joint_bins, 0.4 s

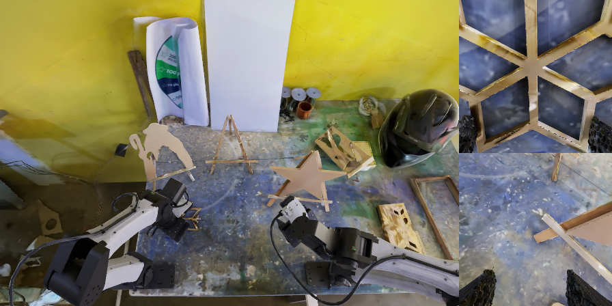R joints 69 39 31 -40 28 17, 152 -140 140, 65 37 -66, 60 -79 14, 53. L joints -27 74 34 -49 0 6, 154 231 14, 0 0 -100, -55 -83 0, 80. Camera -101 25 955, 51 0 -86, -2 -100 -1

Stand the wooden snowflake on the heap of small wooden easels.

128 128 128 128 128 128 146 120 114 146 114 123 108 182
